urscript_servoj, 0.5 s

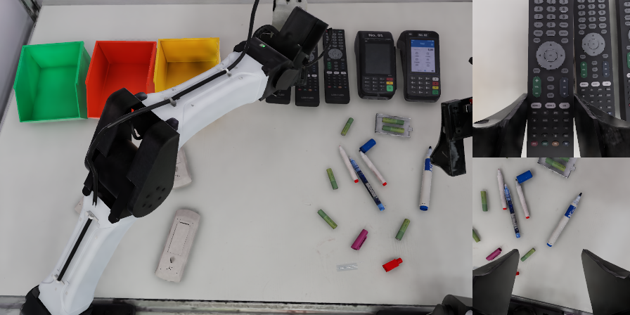R joints -8 65 60 -54 -13 -19, 258 -314 176, 54 15 -83, 26 -96 0, 73. L joints -42 143 122 -27 -27 -26, 501 -54 59, 74 -6 -66, -8 -100 0, 50. Camera 1 3 703, 42 4 -91, 2 -100 -4
servoj([-0.1323, 1.1350, 1.0522, -0.9350, -0.2292, -0.3343]) # right
rq_move(38) # right
servoj([-0.7256, 2.4939, 2.1225, -0.4757, -0.4678, -0.4536]) # left
rq_move(107) # left

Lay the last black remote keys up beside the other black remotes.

rq_move(36) # right
servoj([-0.7093, 2.5075, 2.1236, -0.4264, -0.4975, -0.4522]) # left
rq_move(149) # left
